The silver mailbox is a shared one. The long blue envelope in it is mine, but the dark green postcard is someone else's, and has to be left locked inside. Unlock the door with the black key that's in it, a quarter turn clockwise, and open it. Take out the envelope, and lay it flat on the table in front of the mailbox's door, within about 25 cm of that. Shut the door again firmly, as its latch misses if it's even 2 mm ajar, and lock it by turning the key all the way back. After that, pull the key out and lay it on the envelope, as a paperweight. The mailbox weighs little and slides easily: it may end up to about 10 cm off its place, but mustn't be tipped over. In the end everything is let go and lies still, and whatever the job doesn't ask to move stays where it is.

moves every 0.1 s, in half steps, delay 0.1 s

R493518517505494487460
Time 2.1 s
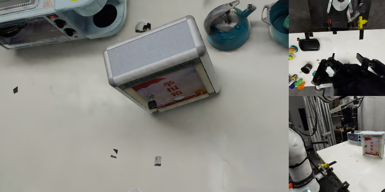C564 R453637233498600496401499515087e437549118

R487536536507488473460
R478550548512486465460
R482546547511486467460
R488538545511486467462
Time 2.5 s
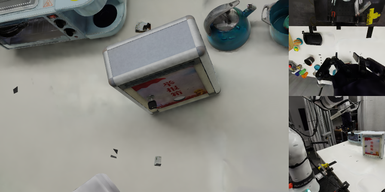C564 R450645241519598504402519506057e435548123

R487540544510486466470
R485544548510486466480
R488544548511486467489
R488542548513486466500
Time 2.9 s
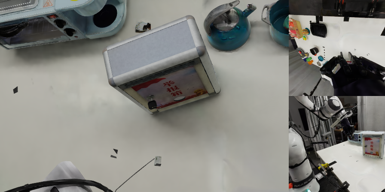C564 R446653250541590514409542497027e432547132

R486540546513486466500
R484540546513486466500
R484540550511486467500
R484540550511486467500
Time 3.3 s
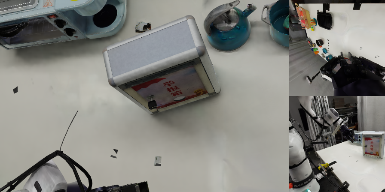C564 R443661257557578525420560492027e430546143

R484540550511486467500
R482538550513486466500
R482538550513486466500
R482540550513486466500
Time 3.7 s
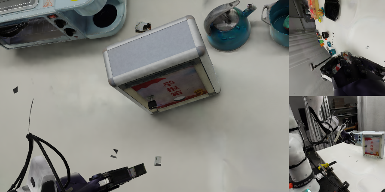C564 R440670268571558539441580490027e434550166

R482540550512486469500
R482540550512486469500
R482538550511484467500
R480538548513484466500
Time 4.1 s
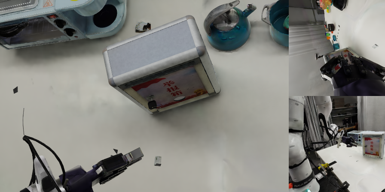C564 R436678277578537551462592490027e435560188

R480540548513486466500
R489524530508492480500
R490520527506494484500
R491512529506490484500
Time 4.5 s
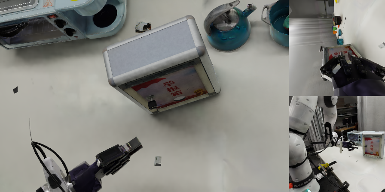C564 R433684284579521558479597494027e432573203

R488524531508490480500
R493522517506496488500
R494508516506496491500
R493504517503494490500
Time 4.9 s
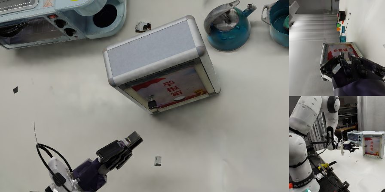C564 R431688288577511563489599497027e428580208

R493512515503494488500
R493512515503498490500
R495508513503498493500
R495506513503496493500
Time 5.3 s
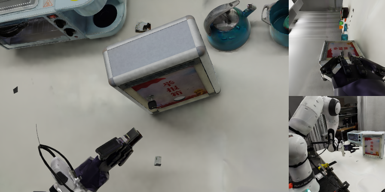C564 R430690290576505565495600498027e426584210

R497508512504496492500
R495508511503496493500
R496504505
hold
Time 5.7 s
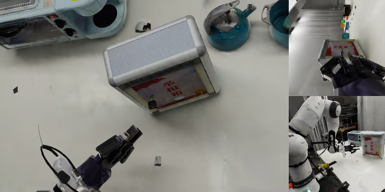C564 R429692292574501567500600499027e425587212

hold
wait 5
R513498522500510500500
R526498543500520500500
R520502538500516500500
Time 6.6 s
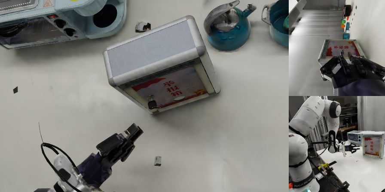C564 R432690296578500562500600500027e425588213

R515508528500512500500
R518504519500510500500
R522500531500512500500
R517506524500508500500
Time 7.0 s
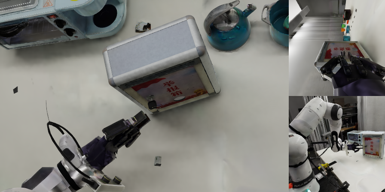C564 R436691302583500556500600500027e426592215

R514506512
R514502510
R507500507
R507502507
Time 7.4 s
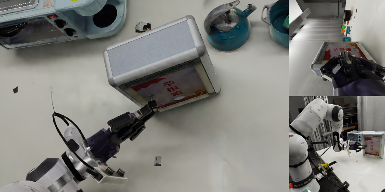C564 R439691304584500554500600500027e426593216

R510502507
R514502510
R513502511
R507500507
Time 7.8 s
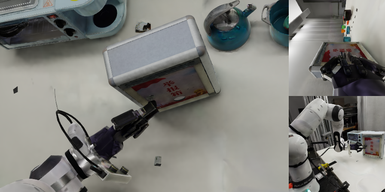C564 R441691306584500555500600500027e427593216

R502500503498502501472
R500502500498502501472
R500502500500502500475
R499502498500500500484
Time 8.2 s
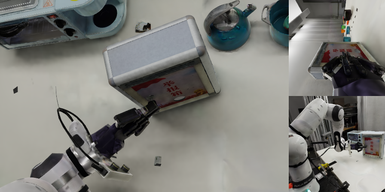C564 R441691306584500554500600500006e428593216

R499502498500500500493
R500502500500500500494
R500502500500500500494
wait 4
R500502500497500517494
R500504500492500533494
R499504498487500544494
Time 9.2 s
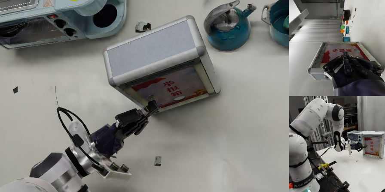C564 R441692306584509553490599499006e430590214

R502504499487498541494
R500504497491500536494
R500504497491500539494
R500504497491500539494
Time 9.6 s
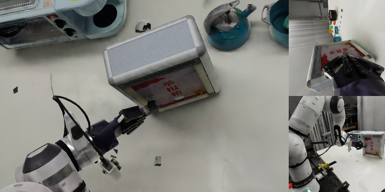C564 R441692306577536552462592492006e439579208

R500502497489498540494
R500502497491498539494
R500502497489498540494
R500502497491500539494
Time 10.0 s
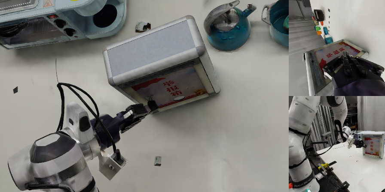C564 R440693306563560550438577486006e447572202

R500502497491500539494
R500502497490498537494
R500500497490498537494
R499500496490500537494
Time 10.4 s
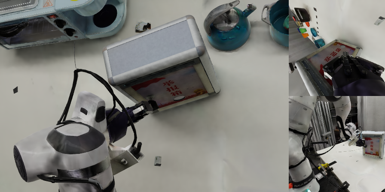C564 R440693306544578545419556482006e455568198

R499500496491500539494
R499500496491500539494
R499500496491498539494
R500500497490498537494
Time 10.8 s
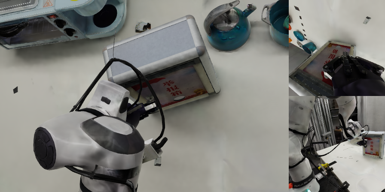C564 R439694306520589540407530480006e463569195

R500500497490500537494
R500500497490500537494
R499500496490498537494
R500498497495498523494
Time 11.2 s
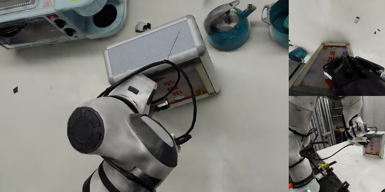C564 R439694306495594534402502479006e473572193

R500500497497498507494
R499498498
hold
hold
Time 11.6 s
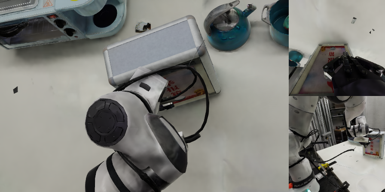C564 R439694306491594533402499478006e478573192

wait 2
R506498488500490500494
R511498477500480500494
R520498463501470502494
R525498460501464502494
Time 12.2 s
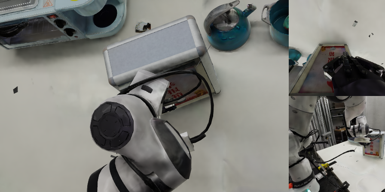C564 R441694302488594532406500465006e481574188

R528498460500462503494
R529498462498460501494
R532498465498460501494
R534498466500460503494
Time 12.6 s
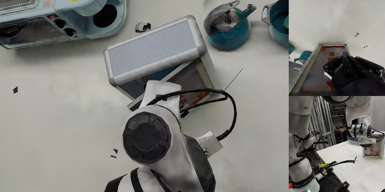C564 R448694294480594527420500440006e491576180

R537498469500460503494
R538498470498460501494
R539498475498462501494
R538498478498462501494
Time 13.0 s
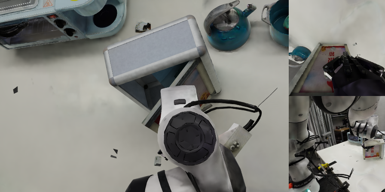C564 R456694288473594520440500420006e501582173

R540498481500460503494
R544498483498460501494
R545498487497460502494
R546498492498460501494
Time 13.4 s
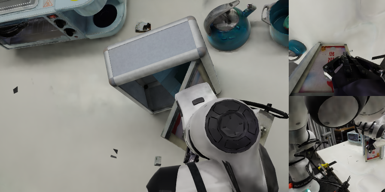C564 R466694284468594511466500406006e506587169

R545498497498460501494
R547500501498460501494
R547500504498460501494
R547498508498462501494
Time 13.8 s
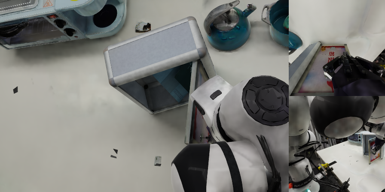C564 R475694284466594503491500400005e509592170

R547500511498462501494
R546500514498460501494
R544500520498460501494
R546500523498462501494
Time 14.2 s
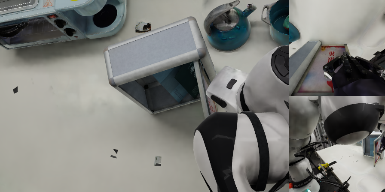C564 R486694286467594492524500403005e508598177

R544500527498462501494
R544500530498460501494
R540500533497460500494
R536502533497464500494
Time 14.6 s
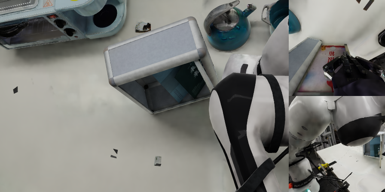C564 R494694291471594482551499414005e505603186

R525502524500478500494
R518502522500484500494
R517502517500482500494
R517502517497482500494
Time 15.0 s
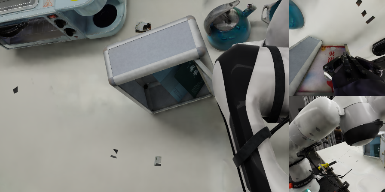C564 R498694296474594478564500423005e500607194

R515502514497484500494
R510502510500490500494
R510502510500490500494
R510502510498490501494
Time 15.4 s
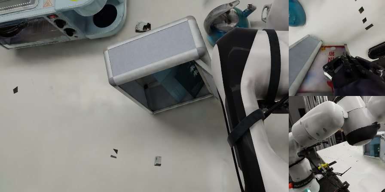C564 R500694299477594476571499429005e496609200

R511502512498490501494
R510502510498490501494
R506502505500494500522
R503502500499498498522
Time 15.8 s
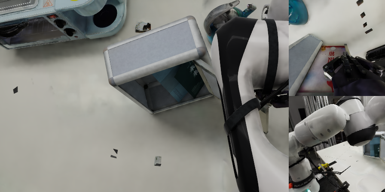C564 R502694301478594474575500434006e493611203

R500502497499500498521
R500502497500500500513
hold
hold
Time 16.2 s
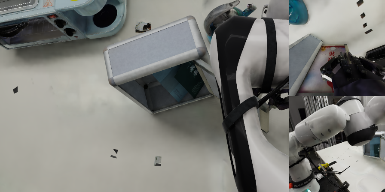C564 R502694301478594474575499434027e493612203

hold
hold
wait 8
R514470517502500499500
R527440535505498497500
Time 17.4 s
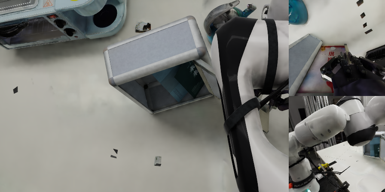C564 R503693301478594475575500434027e492610203

R530408532510498490500
R522402517516498484500
R520398498523498481500
R520396486526498481500
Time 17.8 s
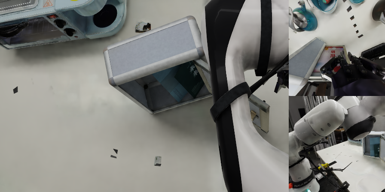C564 R509672307488598486576500435027e490601200

R508398484525498480500
R498400487525500477500
R476420480527498476500
R458440469527496476500
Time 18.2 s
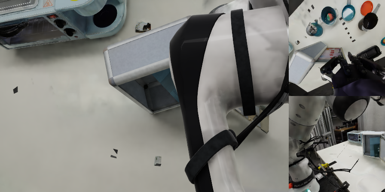C564 R510653305502600502577500436027e494583185

R440476464524496478500
R437494466520498483500
R436502469517498486500
R440502471517496486500
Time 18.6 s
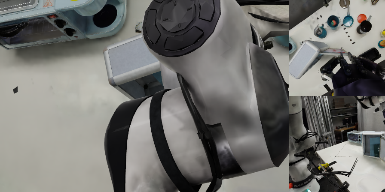C564 R496647299517596520579499438027e488566167

R439502470518496484500
R437506471517496486500
R463506480511498492500
R465510488511496492540
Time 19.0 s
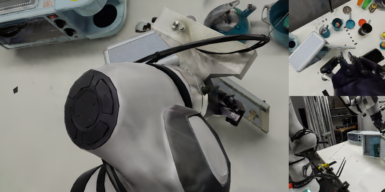C564 R483648294525592531580498441027e480558160

R455518493517494490540
R439528487520494486540
R447534494520492486540
R456536507523488488536
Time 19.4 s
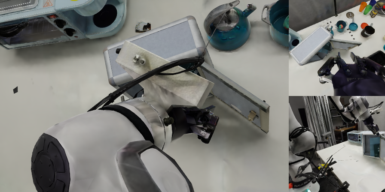C564 R472652293530585544584498445056e472554158

R461538508520488490527
R465546513519488492519
R469544525520488490510
R470548524521488492500
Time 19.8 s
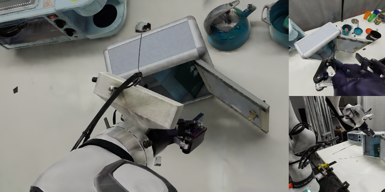C564 R463661295530575559589500454084e466553164

R475550523520488493500
R475548527520488493500
R473548524520488493500
R486528515511494495500
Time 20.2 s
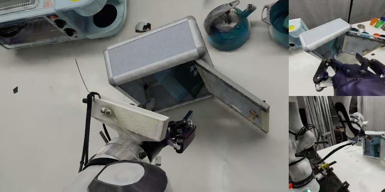C564 R456671299527565571593501463084e472558172

R491520511509494496500
R489518513509494496500
R487526512510494497500
R494524509505498497500
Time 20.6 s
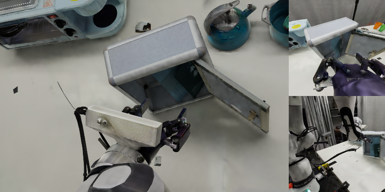C564 R452676301525560576595501468084e477562176

R497514510505498497500
R496512508505498497500
R497514507506498498500
R499516506504498499500
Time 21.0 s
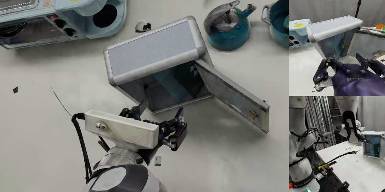C564 R451677303525557579595500470084e479565178

R497514507503498498500
R499510506
R503504505
R505502504
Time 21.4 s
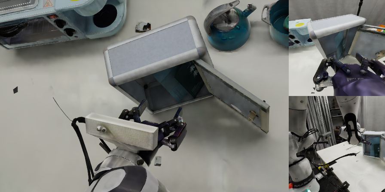C564 R449680303524555580596500471084e481567180

R508502501
R506504501
R506502501
hold
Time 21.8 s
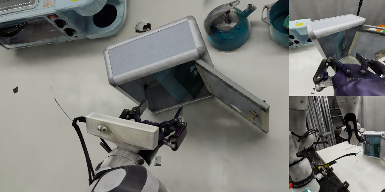C564 R450680303524555580596500471084e481567180

hold
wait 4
R504508527498496501500
R508516553496492501500
R510520566497490502500
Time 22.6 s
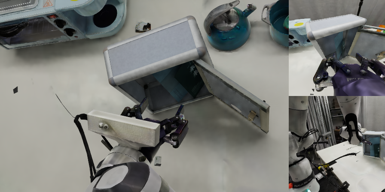C564 R451681308522556580596500473084e482569182

R511518556497492502500
R508510539
R506504533
R504506529
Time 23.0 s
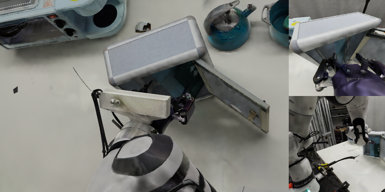C564 R453683317519557580597500477084e485576188

R506508530
R504506519500500500460
R502504506500502500460
R502500499503506498460
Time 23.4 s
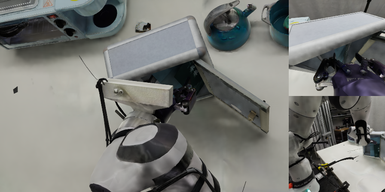C564 R454685321519557580597500476071e485579191

R505498497506510498460
R504498495512514496460
R505496497515518494460
R503498498517522493470
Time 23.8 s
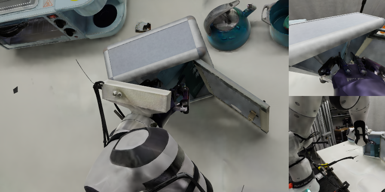C564 R455685321529551581594500467034e483579192

R499498498518524494479
R502498499512516496474
R502502499503506498484
R504500499500500500486
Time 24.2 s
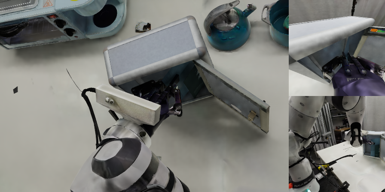C564 R455684321539544581590500457010e481579195

R504498499500500500493
hold
hold
hold
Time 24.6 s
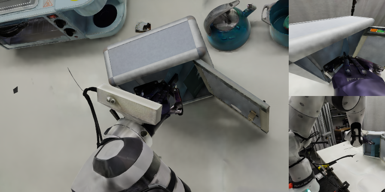C564 R455684321539544581590500457002e481579195

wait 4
R500490500
R499478498
R499472498
R499474496
R500486497
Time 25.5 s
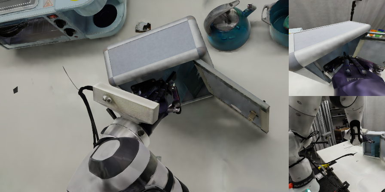C564 R455679321539543581590500457002e480576193

hold
hold
hold
hold
R486502473
